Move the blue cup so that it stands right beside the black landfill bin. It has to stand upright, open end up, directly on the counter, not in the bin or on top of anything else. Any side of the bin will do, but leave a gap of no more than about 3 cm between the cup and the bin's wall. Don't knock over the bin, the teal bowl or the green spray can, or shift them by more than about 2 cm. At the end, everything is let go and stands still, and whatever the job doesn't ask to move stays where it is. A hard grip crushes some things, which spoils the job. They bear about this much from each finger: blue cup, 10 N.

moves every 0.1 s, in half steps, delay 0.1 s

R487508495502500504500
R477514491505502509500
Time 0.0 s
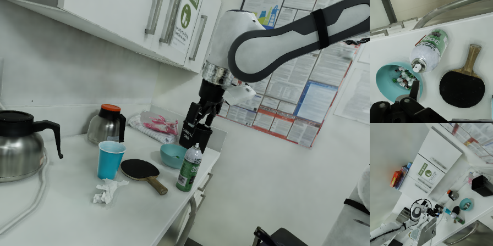C513 R523540402503596529441525423088e616440319

R453528481510504519500
R438540473515506524500
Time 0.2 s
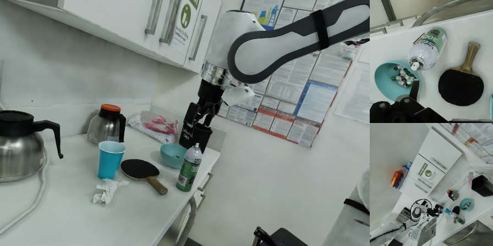C513 R521541401501595530441525423088e615440319

R426552467518506530500
R421556465520508534500
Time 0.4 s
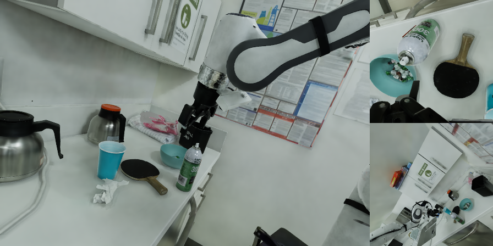C513 R516544399495594533438523425088e614440319

R420558469522508536500
R422558473522510536500
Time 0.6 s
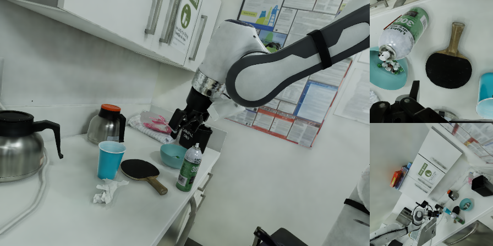C513 R509548396487592538436522427088e612440319

R425558477520510536500
R429554478518508536500
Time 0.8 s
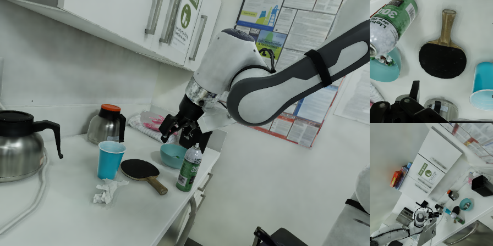C513 R503552393480587544433521429088e608440320

R448540486509506527500
R452534490509506525500
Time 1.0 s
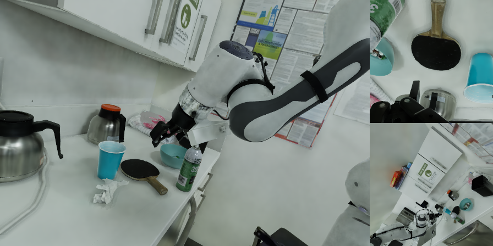C513 R499556391474583549430519431088e603440320

R457520497507506521500
R451520496509506523500
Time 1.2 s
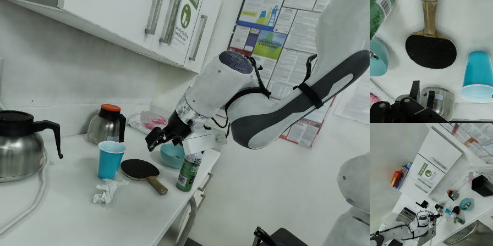C513 R496559390470581551428517432088e599441321

R455516497507504521500
R439530491507504525500
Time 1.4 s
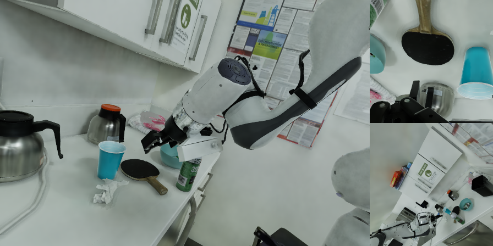C513 R494561389467578554427516433088e596441322

R422542489510506529500
R402556488512508535500
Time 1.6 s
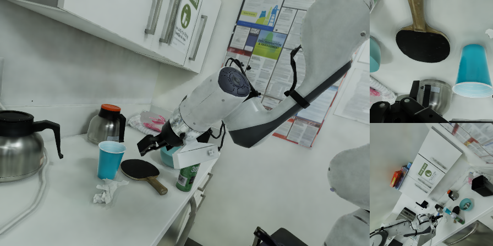C513 R492564388464574557426515434088e593441326

R381566480511508541500
R381574480505506542500
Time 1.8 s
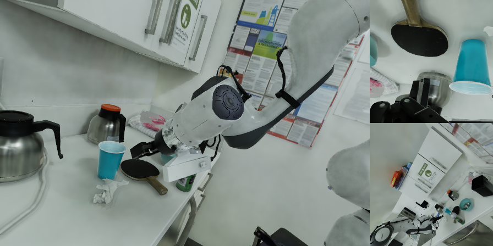C513 R487567388460566563424515436088e591442338

R392588477501506538500
R417588484499506528500
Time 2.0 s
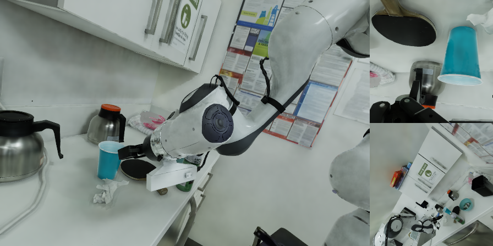C513 R479570386454559566423509437088e588447355

R434574490501506522500
R455546497500504514500
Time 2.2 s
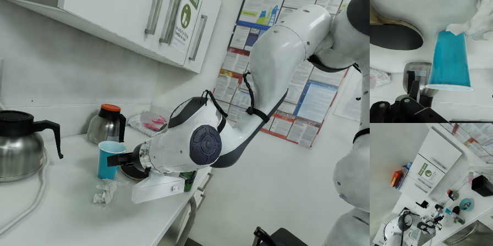C513 R474577384450556567422504438088e583453367

R470522504501502510500
R481502508501502506500
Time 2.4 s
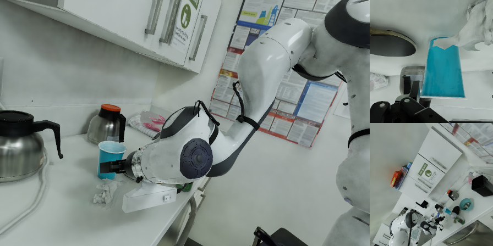C513 R471581383449555566421502439088e579458372

R487494510503502506500
R491492509505502505500
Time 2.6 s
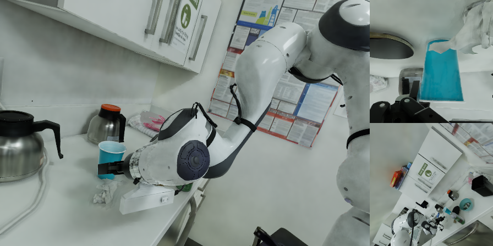C513 R470582383449555566421501439088e578459373

R493492507
R495494505
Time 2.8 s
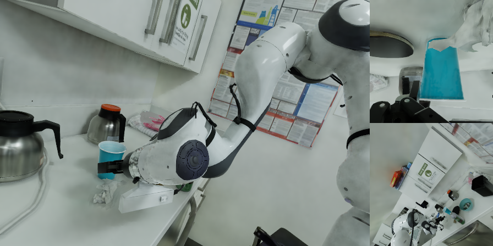C513 R470581384449554567421500439088e578460373

R496498502
R498498502
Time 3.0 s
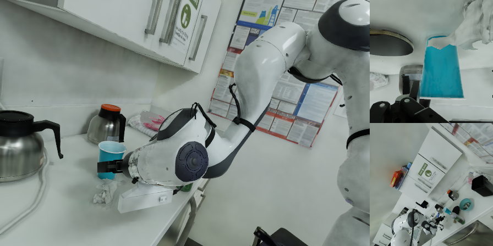C513 R469581384449553567420500439088e578460373

hold
hold
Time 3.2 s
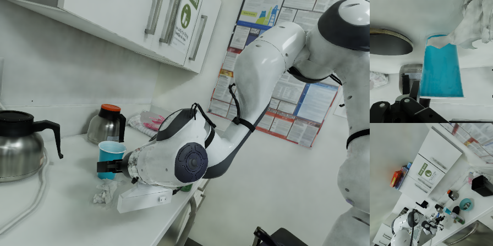C513 R469581384449553568420500439088e577460373

hold
R493510513
R485520526
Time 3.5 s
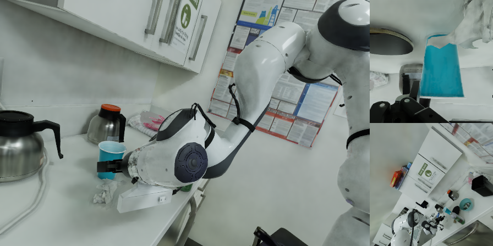C513 R469581384449553568420500439088e577460373

R475534541
R468546550
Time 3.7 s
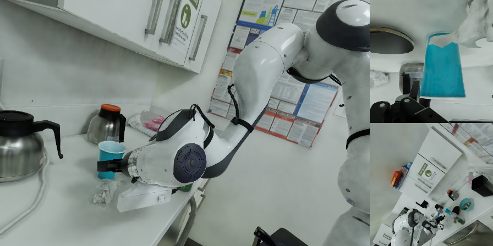C513 R468581387448552568420500439088e577461374

R462554553
R460556553
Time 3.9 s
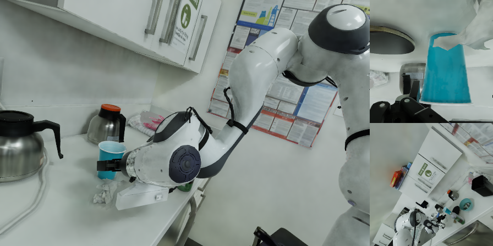C513 R466584391448551569420500440088e575463376

R461548547496498497500
R464540539496498497500
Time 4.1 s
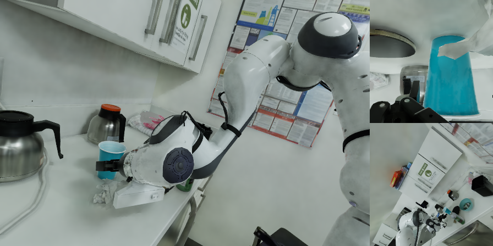C513 R464587395448551569420499440088e574467379

R466530532495496495500
R465522528495496495500
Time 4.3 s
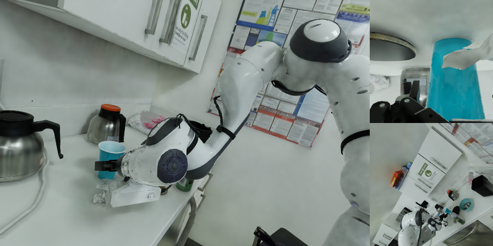C513 R462589399449551569419499441088e572470381

R465516528495494495500
R465514528497494494500
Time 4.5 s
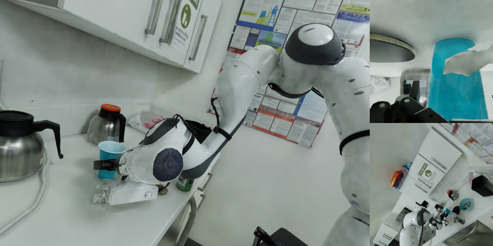C513 R460590402449551569419499441088e572472383

R467512526497494494500
R471512524497494492500
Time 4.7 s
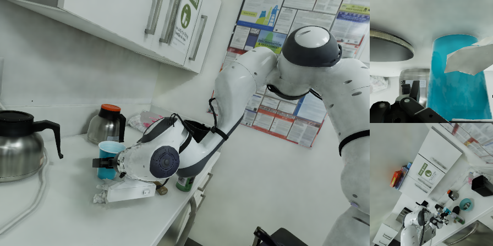C513 R458591404449551570419499442088e571473383

R474512519495494493500
R478512517495494495500
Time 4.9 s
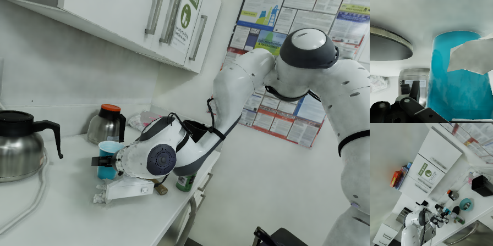C513 R456591406449551570419499442088e571475384

R483510510495494495500
R488510503497494494500
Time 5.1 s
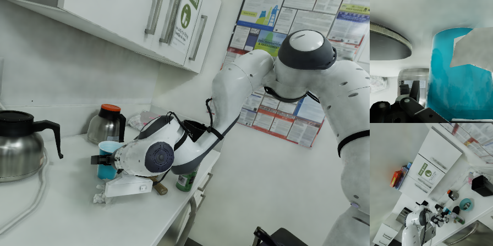C513 R455591408449551569419499442088e570475385

R492508499497494494500
R494508497497494494500
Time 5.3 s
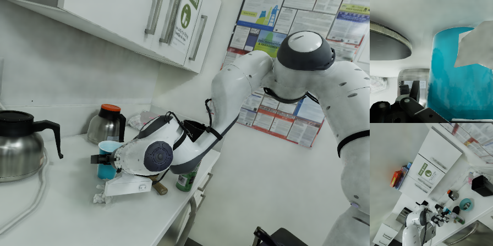C513 R454591409449551569419499442088e570476385

R494506497497494494492
R494506497497494494492
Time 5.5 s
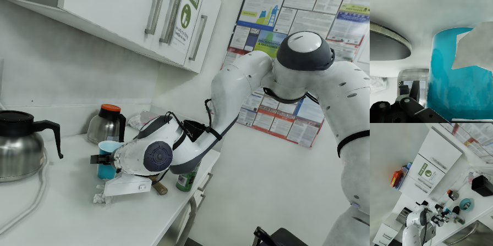C513 R454591409449551569419499441087e570476385

R496498498497494494495
R498490500
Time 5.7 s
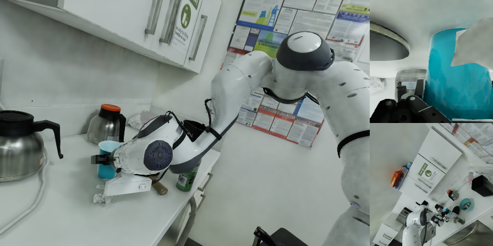C513 R453592408449552568420500440080e570476385

R500482502
R504474503
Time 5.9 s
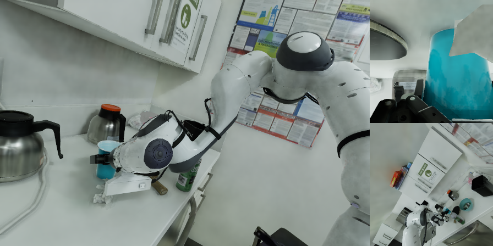C513 R453591408448552567421500439080e570476385

R506454501
R510434501
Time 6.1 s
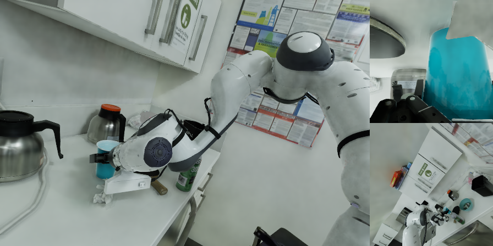C513 R452591408448552567421500438080e570476385

R514406500
R516386500
